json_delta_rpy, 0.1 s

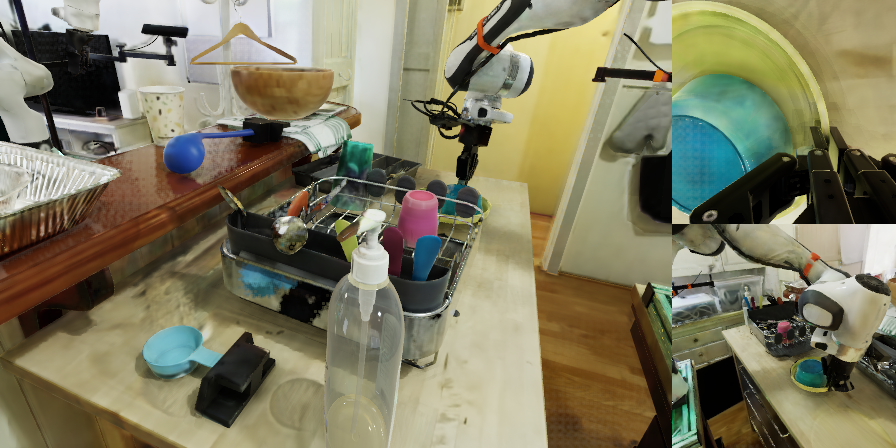R 490 -366 38, 3 27 -96, -13 -95 -27, 5. Camera 399 615 390, 36 -82 -44, -91 -42 3

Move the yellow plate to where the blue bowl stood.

{"arm": {"position": {"x": -3.0, "y": -9.0, "z": -0.1}, "grip": 0.00}}
